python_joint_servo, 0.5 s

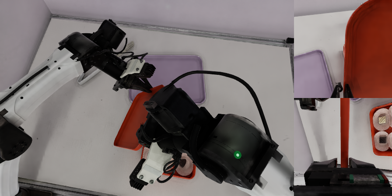R joints 58 110 123 -70 -11 -105, 222 12 282, 11 54 -83, -21 -81 -55, 21. L joints -29 130 123 -58 57 61, 374 27 203, -22 -84 -51, -97 25 0, 2. Camera 131 -14 758, 36 7 -93, 15 -99 -1
right.servo_j([1.009, 1.924, 2.146, -1.228, -0.190, -1.826])
right.gripper.move(0.021)
left.servo_j([-0.515, 2.272, 2.138, -1.011, 0.989, 1.072])
left.gripper.move(0.002)

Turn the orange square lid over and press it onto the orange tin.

right.servo_j([1.007, 1.966, 2.214, -1.287, -0.191, -1.828])
right.gripper.move(0.000)
left.servo_j([-0.518, 2.265, 2.119, -0.997, 0.983, 1.068])
left.gripper.move(0.000)
